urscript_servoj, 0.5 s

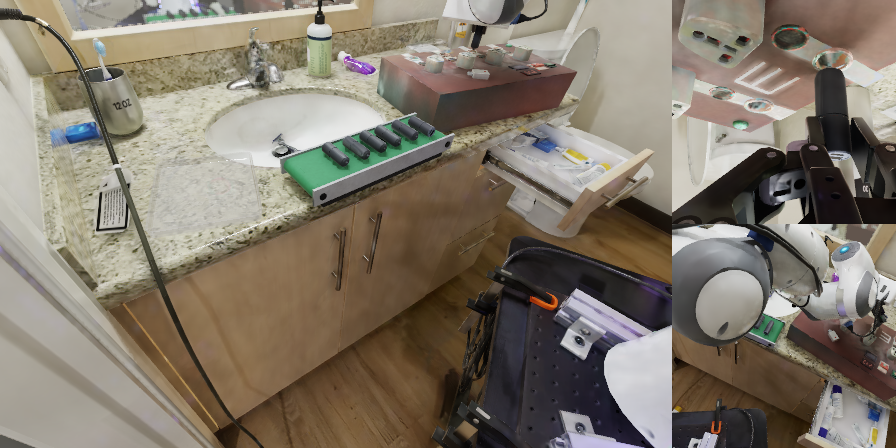R joints -22 36 -40 -102 -27 165 65, 678 406 151, 70 -3 -72, 3 100 -1, 21. Camera -309 314 354, 65 30 -70, 45 -89 4
servoj([-0.3840, 0.6305, -0.6934, -1.7824, -0.4713, 2.8816, 1.1327])
rq_move(193)

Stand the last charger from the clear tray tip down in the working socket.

servoj([-0.3819, 0.6585, -0.6965, -1.7894, -0.4735, 2.9123, 1.1566])
rq_move(254)
